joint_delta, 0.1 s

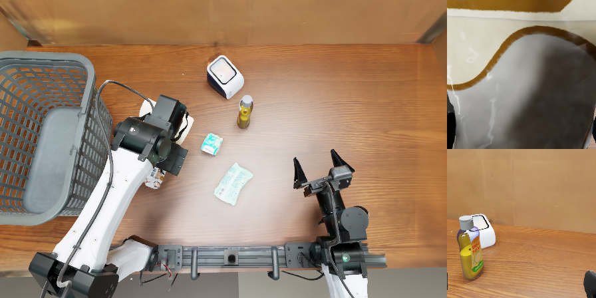R joints 3 0 0 -2 -8 -1, 242 -212 199, 98 20 0, 20 -98 1, 98. L joints -21 80 77 -78 -19 2, 261 203 211, 26 25 -93, -33 -88 -33, 95. Camera 29 34 896, 33 -1 -95, -2 -100 0

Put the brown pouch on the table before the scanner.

L497533423546527436498
